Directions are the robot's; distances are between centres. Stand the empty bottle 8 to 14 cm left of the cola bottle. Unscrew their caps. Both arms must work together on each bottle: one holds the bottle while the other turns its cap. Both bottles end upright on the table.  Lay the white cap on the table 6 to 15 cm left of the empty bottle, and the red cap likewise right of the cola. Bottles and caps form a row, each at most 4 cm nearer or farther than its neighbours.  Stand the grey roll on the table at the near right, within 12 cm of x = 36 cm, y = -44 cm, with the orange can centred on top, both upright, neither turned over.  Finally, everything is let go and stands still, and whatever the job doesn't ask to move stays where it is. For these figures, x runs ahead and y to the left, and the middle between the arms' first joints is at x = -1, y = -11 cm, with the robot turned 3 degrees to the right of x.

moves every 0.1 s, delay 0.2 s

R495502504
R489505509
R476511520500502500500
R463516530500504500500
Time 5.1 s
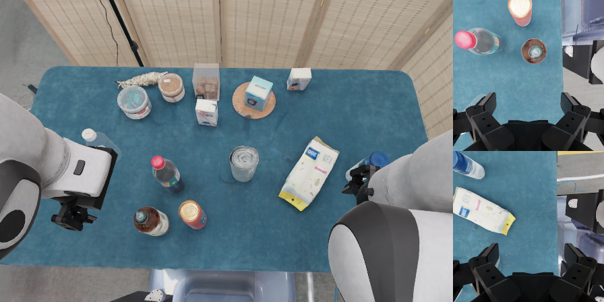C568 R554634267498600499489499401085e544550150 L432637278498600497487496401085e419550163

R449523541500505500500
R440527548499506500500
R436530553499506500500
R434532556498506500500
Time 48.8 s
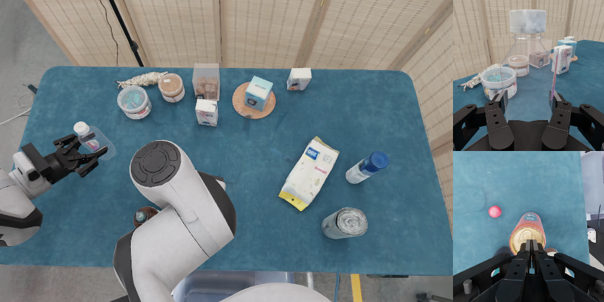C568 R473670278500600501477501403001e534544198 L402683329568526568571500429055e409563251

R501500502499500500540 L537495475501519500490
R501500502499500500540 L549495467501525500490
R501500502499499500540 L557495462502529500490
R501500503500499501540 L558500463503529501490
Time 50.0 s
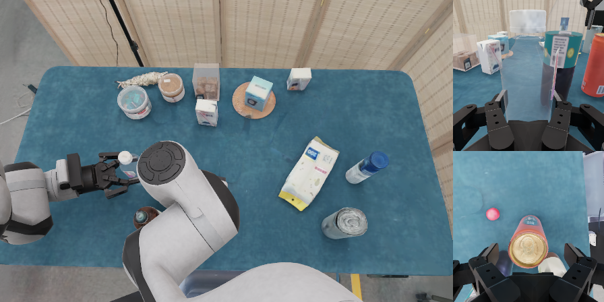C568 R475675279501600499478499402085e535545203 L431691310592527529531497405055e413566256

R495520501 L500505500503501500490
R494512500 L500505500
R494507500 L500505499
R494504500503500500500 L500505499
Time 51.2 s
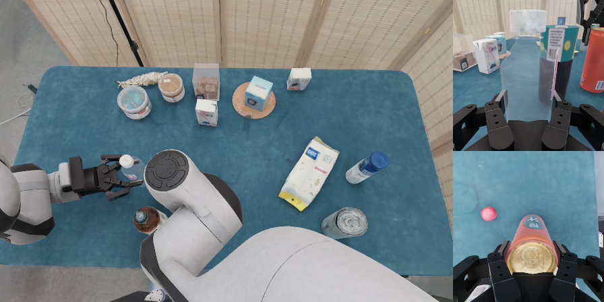C568 R474683279500600500478500403056e537547212 L432693309593525529530500404055e412569258

R502501499500500500460 L500505500
R502501499500500500460 L500505500
R502501499 L500505500
R502501499 L500505500
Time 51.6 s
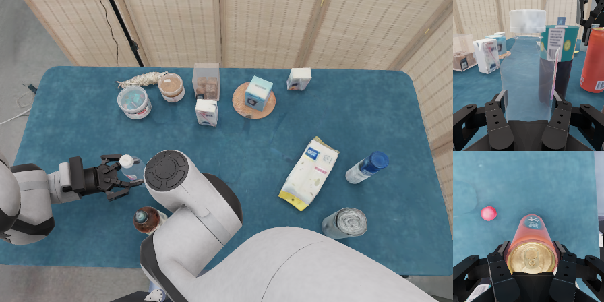C568 R474683279500600500478500403054e537547212 L432693309593525529530500404055e412569258

R502501499 L500505500
R502501499 L500505500
R502501499 L500505500
R502501499 L500505500
R502501499 L500505500
R502499499 L500505500
R502496499 L500505500
R502494499 L500505500
R502491499 L500505500
R502490499 L500505500
R502489499 L500505500
R502489499 L500505500
R502489499 L500505500
R502489500 L500505500
R502489500 L500505500
R502490500 L500505500
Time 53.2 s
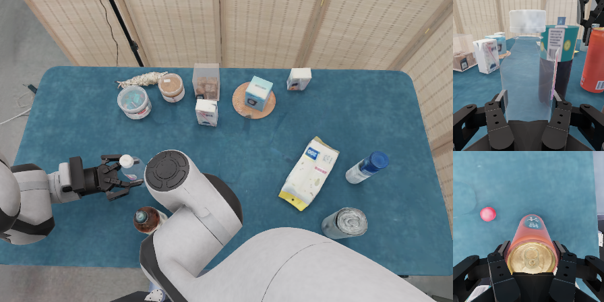C568 R474683279499600499477499403054e537547212 L432693309593525529530500404055e412569258

R502491500 L500505500
R501494499 L500505500
R501497499 L500505500
L500505500
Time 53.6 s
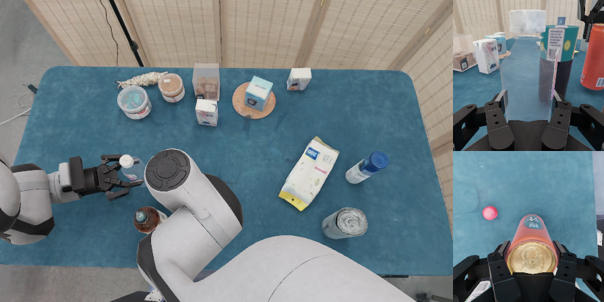C568 R474681279499600500478500403054e536547210 L432693309593525529530500404055e412569258

L500505500
R500502500 L500505500
R499502500 L500505500
R498502500 L500505500
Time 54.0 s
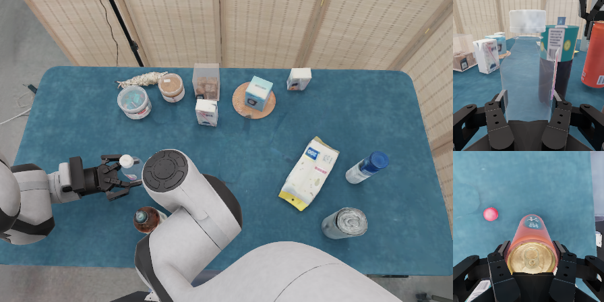C568 R474680279500600500478500403054e536546208 L432693309593525529530500404055e412569258

R498501500 L500505500
R498501500 L500505500
R498501500 L500505500
R498501500 L500505500
R498501501 L500505500
R498501501 L500505500
R498501501 L500505500
R498500502 L500505500
R498499502 L500505500
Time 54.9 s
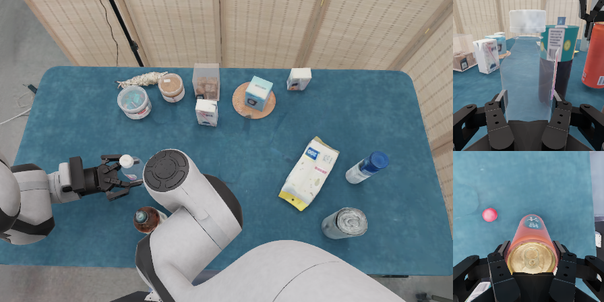C568 R474680278500600500478500403054e536546209 L432693309593525529530500404055e412569258

R498499502 L500505500
R499499502 L500505500
L500505500
L500505500
L500505500
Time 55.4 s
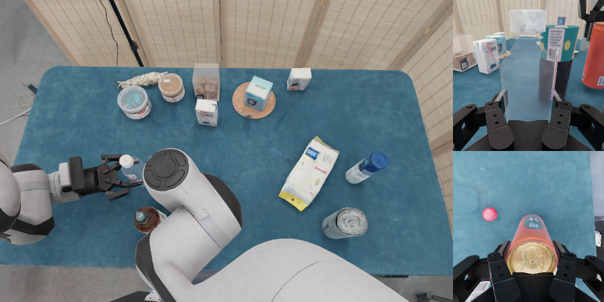C568 R474680279500600500478500403054e536546209 L432693309593525529530500404055e412569258

L500505500
R500496500 L500505500
R500491500 L500505500
R500482500 L500505500
R501474500 L500505500
R505462499 L500505500
R509453498 L500505500
R518450497502500497490 L500505500
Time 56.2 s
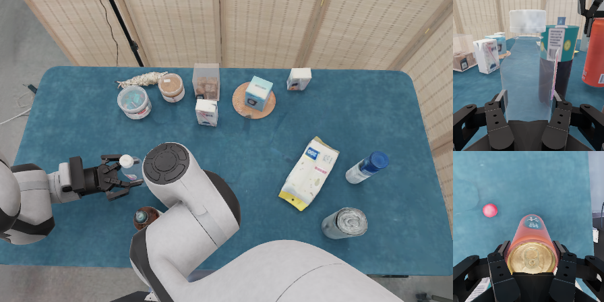C568 R473677279497600498478498403054e536546206 L432693309593525528529500404055e412569258

R527449496503500497490 L500505500
R540455495503500497490 L500505500
R550460494502500497490 L500505500
R562465492502501498490 L500505500
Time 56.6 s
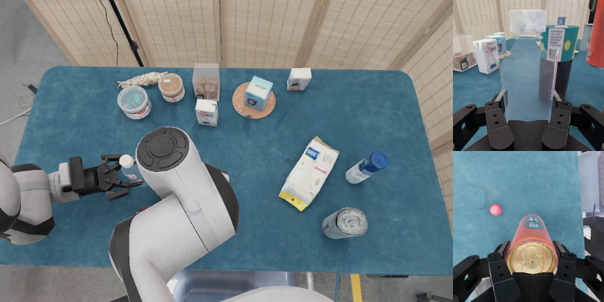C568 R475664280497600498478497402054e534544194 L432693309593525528529500404055e412569258

R569468489 L500505500
R574469487 L500505500
R575468486 L500505500
R575469484 L500505500
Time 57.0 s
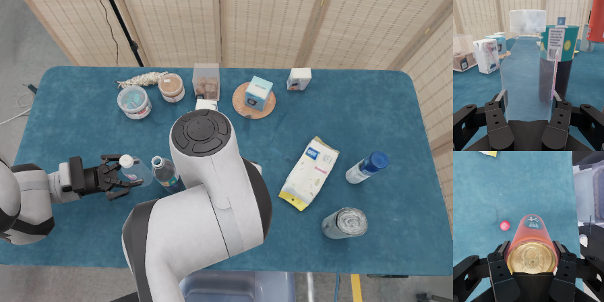C568 R488655280498600497478497402054e533543182 L432693309593525528529500404055e412569258

R573470483 L500505500
R573473483 L500505500
R575476484 L500505500
R578481485501500499490 L500505500
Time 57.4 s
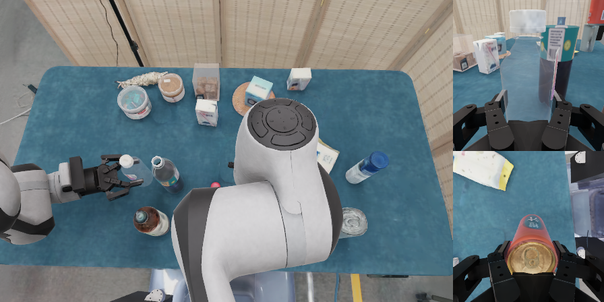C568 R512645278498600498478497403054e534545168 L432693309593525528529500404055e412569258

R581485485 L500505500
R581491485 L500505500
R580495485 L500505500
R576499486 L500505500
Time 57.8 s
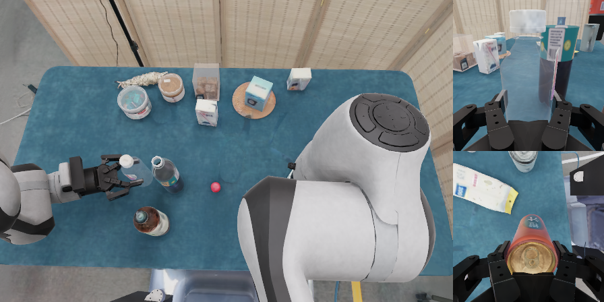C568 R531640276497600498478498403054e535547161 L432693309593525528529500404055e412569258

R572501486 L500505500
R564502487 L500505500
R558503488 L500505500
R547509490 L500505500
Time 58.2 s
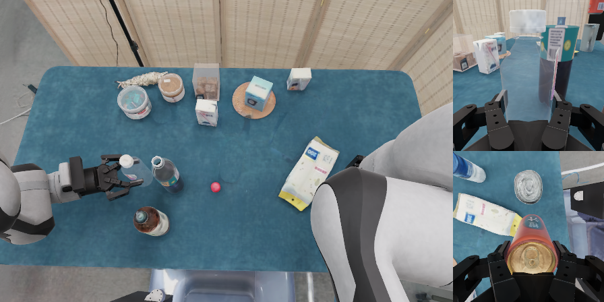C568 R556639274497600499477498403054e535547160 L432693309593525528529500404055e412569258

R540515492 L500505500
R529523495 L500505500
R522529497 L500505500
R514529498 L500505500
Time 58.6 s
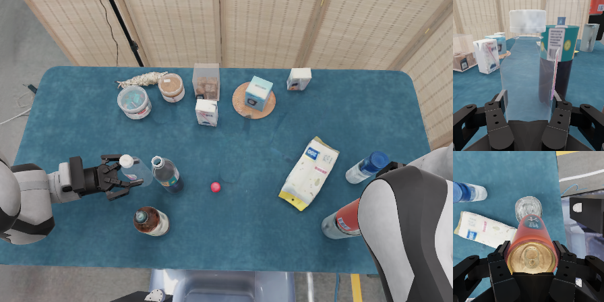C568 R570640271497600498477498403054e536546161 L432693309593525528529500404055e412569258

R509526498 L500505500
R507520498 L500505500
R507515498 L500505500
R506509498 L500505500
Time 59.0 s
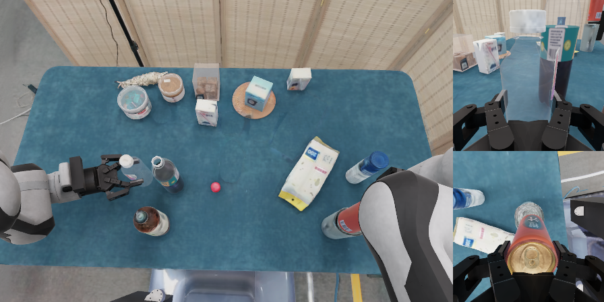C568 R573647271496600498477497403054e537545165 L432693309593525528529500404055e412569258

R506506498 L500505500
R506504498 L500505500
R506504497 L500505500
R506504497 L500504500
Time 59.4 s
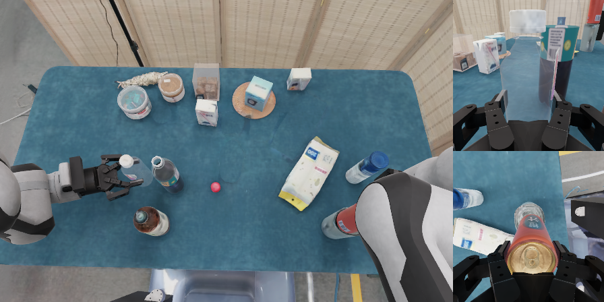C568 R573649271496600497477497403054e538545166 L432693309593525528529500404055e412569258

R506504497 L500504500
R505504497 L500504500
R504504496 L500505500
R502504496 L500505500
R501503496 L500504500
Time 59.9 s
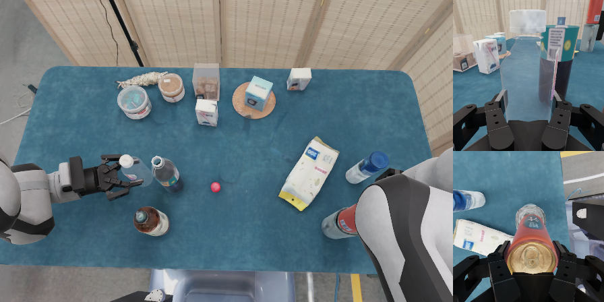C568 R574650271498600498478498402054e538545166 L432693309593525528529500404055e412569258

R500503497 L500504500
R500503498 L500504500
R499503499 L500505500
R499502499 L500505500
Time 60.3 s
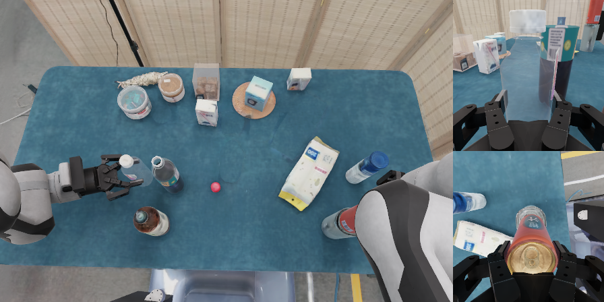C568 R574650270499600500478499402054e537545164 L432693309593525528529500404055e412569258

R499502499 L500504500
R499502499 L500504500
R499502499 L500504500e488498495
L500504500e475495489
L500504499e463493482
L498504497499501503490
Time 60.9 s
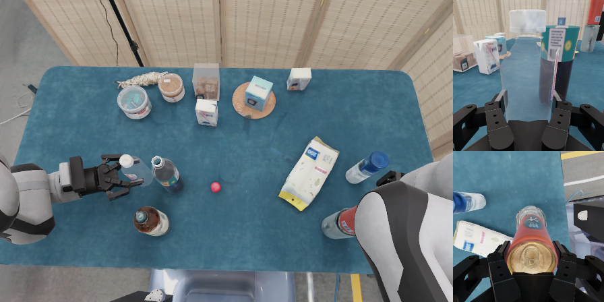C568 R574650270499600500478499402054e537545164 L432693309593524529530500404055e412569258

L498504497499501504490
L499505497498501505490
L499505497498501505490
L499505497498501505490
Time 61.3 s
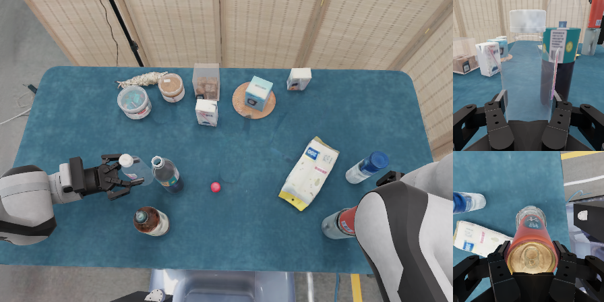C568 R574650270499600500478499402054e537545164 L432693310593521530531500405055e402569255

L499505497498501505490
L499505497498501505490
L499505497498501505490
R499501500499501501531 L499505497498501505490
R499501500499501501531 L498505497498501505490
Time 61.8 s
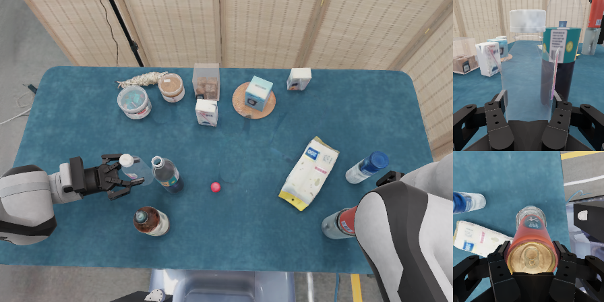C568 R574650270499600500478499402054e537545164 L432693310593521530531500405055e402569255

R499501500499501501531 L498505496498501505490
R499499502500501501524 L498505496498501505490
R499496504500500501516 L498505496498501505490
R499495505501500500507 L498505496498501505490
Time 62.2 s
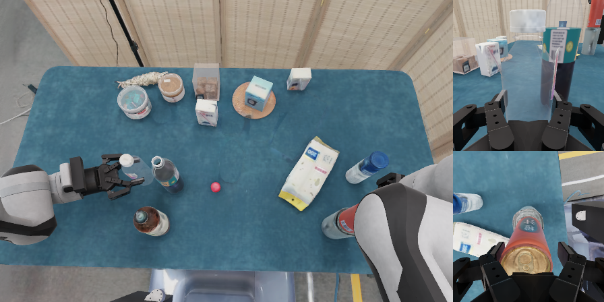C568 R574652269499600498478498403074e538545165 L432693310593521530531500405055e402569255

R499487505 L498505496498501505490
R499479505 L498505496498501505490
R498463503 L498505496498501505490
R496449500 L498505496498501505490
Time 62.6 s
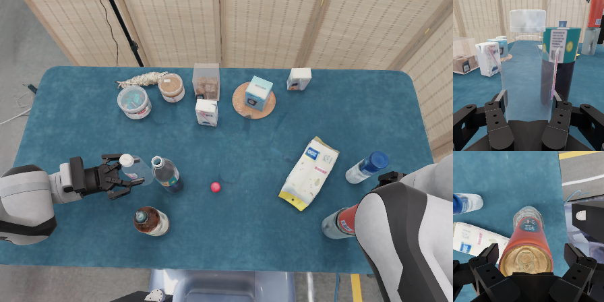C568 R575651270499600499478498403085e538545164 L432693310593521530531500405055e402569255

R487444501 L498505496498501505490
R478445503 L498505496498501505490
R458462509 L498505496498501505490
R441479515 L498505496498501505490
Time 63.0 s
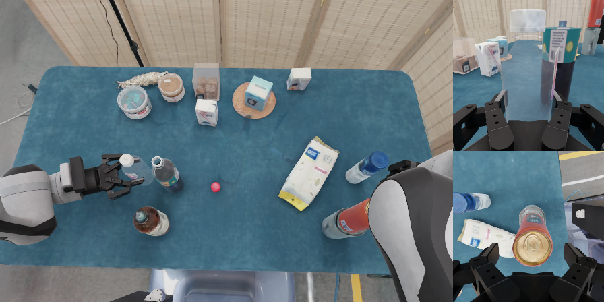C568 R574639272499600500477499403085e537546162 L432693310593521530531500405055e402569255

R425494520498501502500 L498505496498501505490
R417503523497502502500 L498505496498501505490
R415507526497503502500 L498505496498501505490
R415508530498504502500 L498505496498501505490
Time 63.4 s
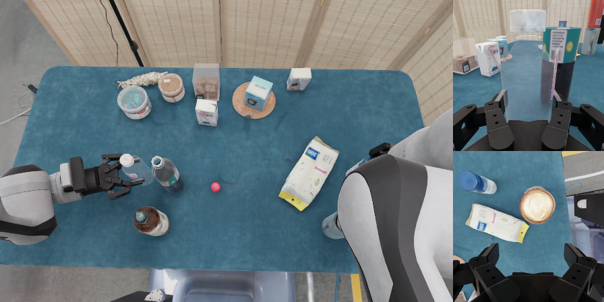C568 R559632277501600501477501403085e536547161 L432693310593522530530500405055e402569255

R416509534499505503500 L498505496498501505490
R416509536499506503500 L498505496498501505490
R415509536499507503475 L498505496498501505490
R414509537499507503475 L498505496498501505490
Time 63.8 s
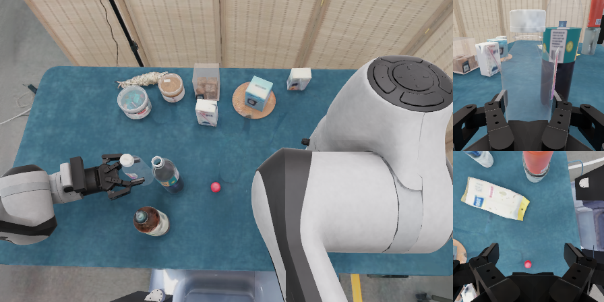C568 R534634285502600500473501404085e536545167 L432693310593522530530500405055e402569255

R413509537499507503478 L498505496498501505490
R413510537498506503487 L498505496498501505490
R415510538498506502495 L498505496498501505490
R416510539498506502500 L498505496498501505490
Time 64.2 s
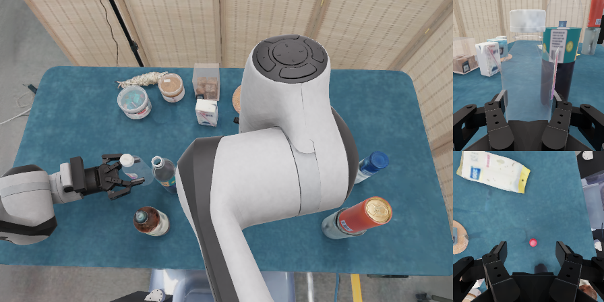C568 R513636293501600501467501406064e536543179 L432693310593522530530500405055e402569255

R415511540498506502500 L498505496498501505490
R414511540498506502500 L498505496498501505490
R412512539498506503500 L498505496498501505490
R412512538497506503500 L498505496498501505490
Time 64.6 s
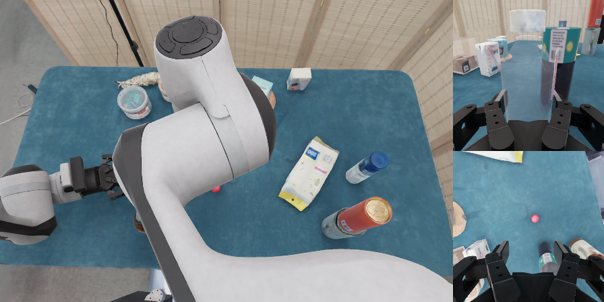C568 R486639304502600502461502408059e537544199 L432693310593522530530500405055e402569255

R412517531497506502500 L498505496498501505490
R414521524496505501500 L498505496498501505490
R421528512496504501500 L498505496498501505490
R428533503496503500500 L498505496498501505490
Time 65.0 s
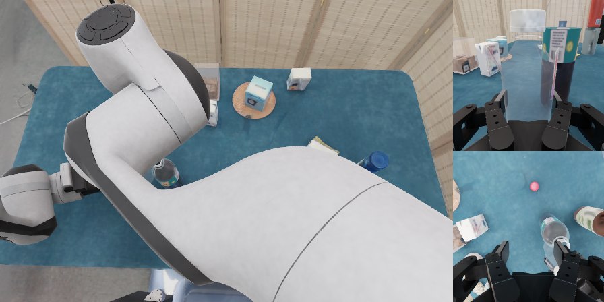C568 R464642312501600504456503410059e536550218 L432693310593522530530500405055e402569255

R443534495496502500500 L498505496498501505490
R455532491497501499500 L498505496498501505490
R467526491 L498505496498501505490
R475520493 L498505496498501505490
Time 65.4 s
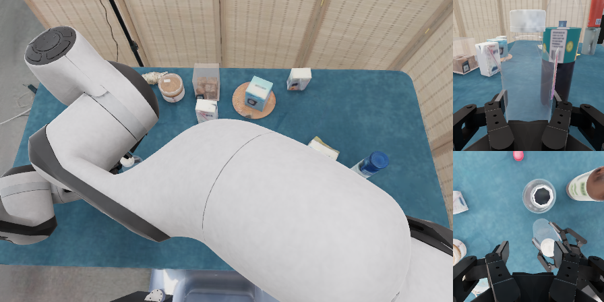C568 R439653312499600502454501411059e526561233 L432693310593522530530500405055e402569255

R482513497 L498505496498501505490
R487508500 L498505496498501505490
R492503503 L498505496498501505490
R495500505 L498505496498501505490
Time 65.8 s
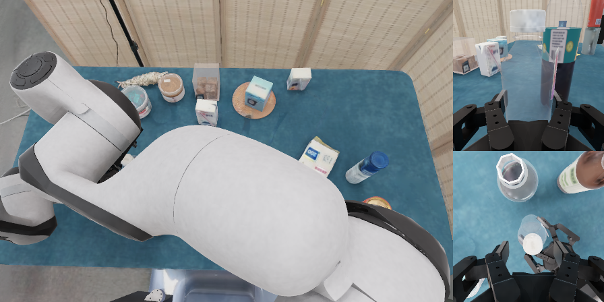C568 R431661308501600500454500411059e522566236 L432693310593522530530500405055e402569255

R497499506 L498505496498501505490
R498498506 L498505496498501505490
R498498506 L498505496498501505490
R498499505 L498505496498501505490
R498499505 L498505496498501505490
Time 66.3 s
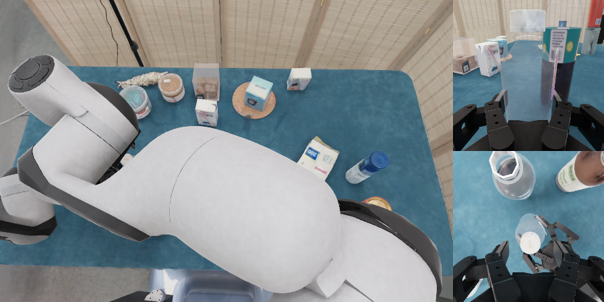C568 R430661308501600500453500412059e521566237 L432693310593522530530500405055e402569255

R498500503 L498505496498501505490
R499500502 L498505496498501505490
R499501500 L498505496498501505490
L498505496498501505490
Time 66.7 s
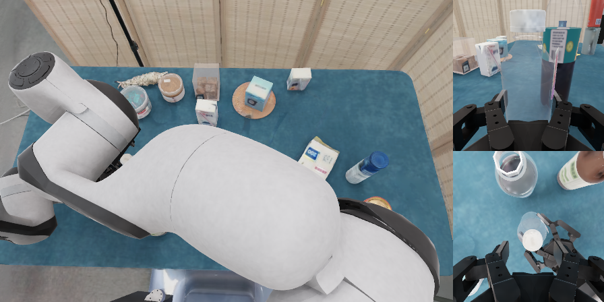C568 R430661309500600500453500412059e521567237 L432693310593522530530500405055e402569255

L498505496498501505490
L498505496498501505490
R500504500 L498505496498501505490
R500510499 L498505496498501505490
R500517499 L498505496498501505490
R500522498 L498505496498501505490
R501522497 L498505496498501505490
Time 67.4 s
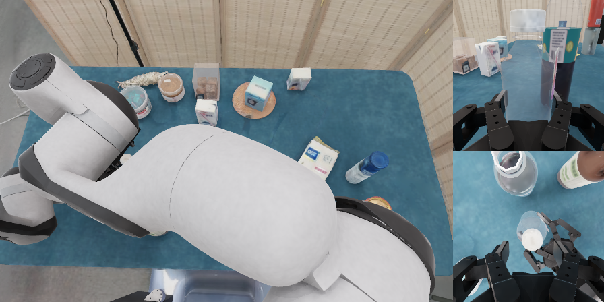C568 R429662309500600500453500412059e520567238 L432693310593522530530500405055e402569255

R502520497 L498505496498501505490
R503514496 L498505496498501505490
R504509496 L498505496498501505490
R504505496 L498505496498501505490
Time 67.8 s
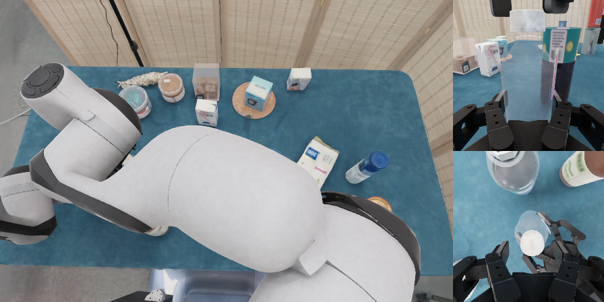C568 R429668309500600500454500411059e519570240 L432693310593522530530500405055e402569255

R504502497 L498505496498501505490
R504501497500501500460 L497505496498501505490
R504501497500501500460 L498505496498501505490
R504501497500501500460 L498505496498501505490
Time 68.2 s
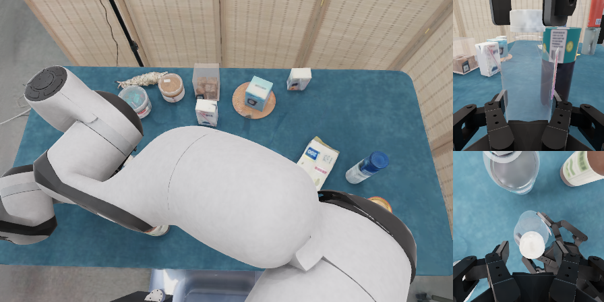C568 R428670309500600500454499411058e519570240 L432693310593522530530500405055e402569255

R504501497500501500460 L498505496498501505490
R504501496500501500461 L498505496498501505490
R505501497500501500469 L497504496498501504490
R505501497500501499469 L498504496498501504490
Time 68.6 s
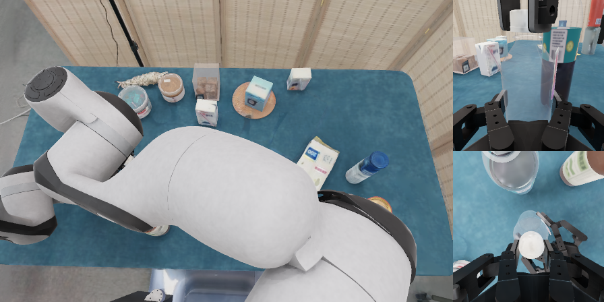C568 R428670309500600500454499411031e519570240 L432693310593522530530500405055e402569255

R505501497500501499469 L498504496498501504490
R505501497 L498504496498501504490
R505501497 L497504496498501504490
R504501497499492499490 L497504496498501504490
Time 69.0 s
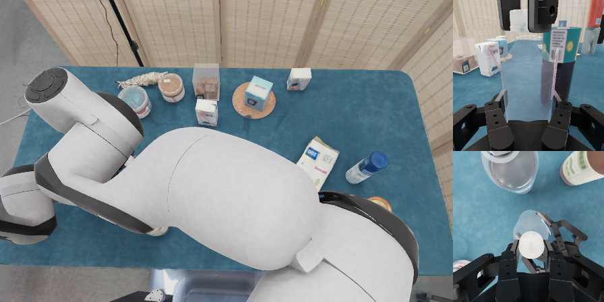C568 R428670309499600500454500411031e519570240 L432693310593522530530500405055e402569255

R504501497499484499490 L497504496498501504490
R504501498499467499490 L497504496498501504490
R504501498499452499490 L497504496498501504490
R504501499499438499490 L497505496497501504490
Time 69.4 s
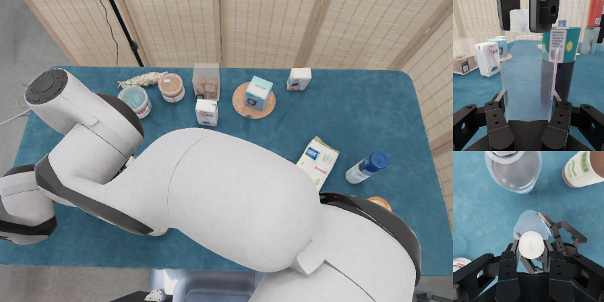C568 R428670309499600501460500408031e520569240 L432693310593522529530501405055e402569255

R503501499499429499490 L496505496497500504490
R502501500499424499490 L495505496497500504490
R502501501499422499490 L495505496497500504490
R501500502498421498490 L495505496497500504490
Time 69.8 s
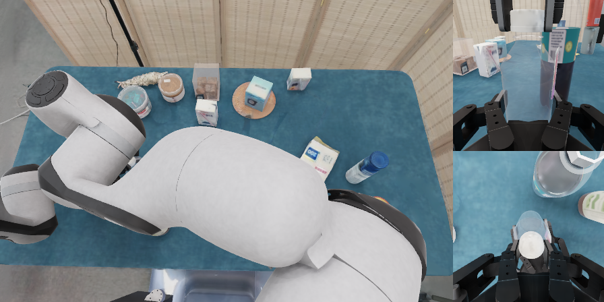C568 R429670308499600501519501402031e522569240 L433693310593522529529501404055e402569255

R501499503498421498490 L495505496497500504490
R500498504498424498490 L495505496497500504490
R500498504497427499490 L495505496497500504490
R499500505497437499490 L495505496497500504490
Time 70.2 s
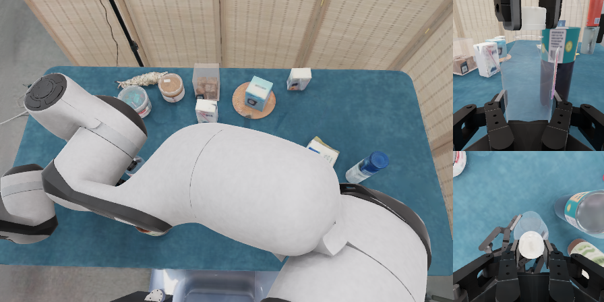C568 R430669307500600502583501445031e524570242 L433693310593522529529501404055e402569255

R498500505497447499490 L495505496497500504490
R497499506497460500490 L495505496497500504490
R497497506497470500490 L495505496497500504490
R496492506497482500490 L495505496497500504490
